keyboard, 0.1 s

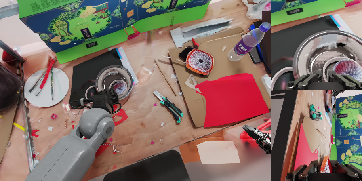R 426 673 72, -68 29 68, -19 -96 21, 21. L -112 732 252, -2 73 68, 100 0 3, 12. Camera 772, 0 95 31, 100 0 0

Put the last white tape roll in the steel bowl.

L> r1
